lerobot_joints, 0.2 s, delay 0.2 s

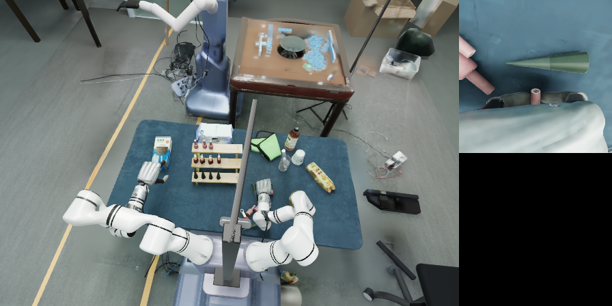R joints 58 -111 10 -88 -14 86 -73, 396 -172 11, 3 -14 -99, 98 19 0, 13, tips -2 103 115, -12 120 140, -19 82 91, -37 86 78, -52 84 64. L joints -14 -45 8 -124 86 93 17, 323 333 304, 46 -39 -79, 89 23 40, 26, tips -30 93 117, -27 116 153, -7 83 92, 3 93 75, 22 92 73. Camera -185 -1 1327, 54 4 -84, 10 -99 2
{"right_j1.pos": 58.0, "right_j2.pos": -110.7, "right_j3.pos": 10.4, "right_j4.pos": -88.1, "right_j5.pos": -13.6, "right_j6.pos": 86.3, "right_j7.pos": -73.1, "right_grip.pos": 12, "right_thumb_x.pos": -1.6, "right_thumb_y.pos": 103.3, "right_thumb_z.pos": 114.9, "right_index_x.pos": -12.0, "right_index_y.pos": 120.3, "right_index_z.pos": 139.8, "right_middle_x.pos": -18.7, "right_middle_y.pos": 81.8, "right_middle_z.pos": 90.6, "right_ring_x.pos": -37.4, "right_ring_y.pos": 86.1, "right_ring_z.pos": 78.0, "right_little_x.pos": -51.5, "right_little_y.pos": 83.7, "right_little_z.pos": 64.0, "left_j1.pos": -14.2, "left_j2.pos": -45.1, "left_j3.pos": 8.4, "left_j4.pos": -124.4, "left_j5.pos": 86.1, "left_j6.pos": 93.2, "left_j7.pos": 17.0, "left_grip.pos": 28, "left_thumb_x.pos": -30.4, "left_thumb_y.pos": 93.0, "left_thumb_z.pos": 117.4, "left_index_x.pos": -26.8, "left_index_y.pos": 116.1, "left_index_z.pos": 153.2, "left_middle_x.pos": -7.3, "left_middle_y.pos": 82.5, "left_middle_z.pos": 92.4, "left_ring_x.pos": 2.7, "left_ring_y.pos": 92.8, "left_ring_z.pos": 75.0, "left_little_x.pos": 21.6, "left_little_y.pos": 92.4, "left_little_z.pos": 72.7}

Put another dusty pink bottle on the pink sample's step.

{"right_j1.pos": 58.7, "right_j2.pos": -106.7, "right_j3.pos": 12.6, "right_j4.pos": -94.6, "right_j5.pos": -15.5, "right_j6.pos": 88.7, "right_j7.pos": -71.4, "right_grip.pos": 0, "right_thumb_x.pos": -1.6, "right_thumb_y.pos": 103.3, "right_thumb_z.pos": 114.9, "right_index_x.pos": -12.0, "right_index_y.pos": 120.2, "right_index_z.pos": 139.7, "right_middle_x.pos": -18.7, "right_middle_y.pos": 81.8, "right_middle_z.pos": 90.6, "right_ring_x.pos": -37.4, "right_ring_y.pos": 86.1, "right_ring_z.pos": 78.0, "right_little_x.pos": -51.5, "right_little_y.pos": 83.7, "right_little_z.pos": 64.0, "left_j1.pos": -14.2, "left_j2.pos": -45.1, "left_j3.pos": 8.4, "left_j4.pos": -124.4, "left_j5.pos": 86.1, "left_j6.pos": 93.2, "left_j7.pos": 17.0, "left_grip.pos": 33, "left_thumb_x.pos": -30.4, "left_thumb_y.pos": 93.1, "left_thumb_z.pos": 117.3, "left_index_x.pos": -26.7, "left_index_y.pos": 115.9, "left_index_z.pos": 153.1, "left_middle_x.pos": -7.3, "left_middle_y.pos": 82.5, "left_middle_z.pos": 92.4, "left_ring_x.pos": 2.7, "left_ring_y.pos": 92.8, "left_ring_z.pos": 75.0, "left_little_x.pos": 21.6, "left_little_y.pos": 92.4, "left_little_z.pos": 72.7}
